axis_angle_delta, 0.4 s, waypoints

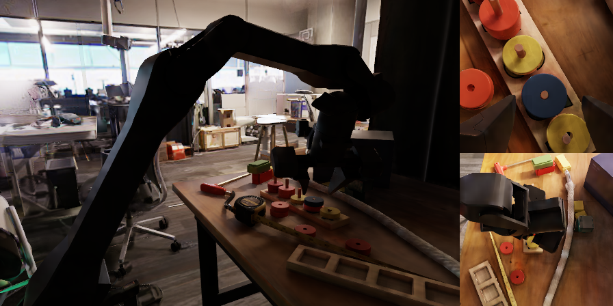R 464 35 57, 24 39 -89, 84 -55 -1, 47. Camera 26 -325 249, 54 82 -21, 83 -55 -2

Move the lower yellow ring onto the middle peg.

position: -0.2 -3.1 -2.0; rotation: 0.04 -0.11 -0.99 4.2; gripper: 4.8
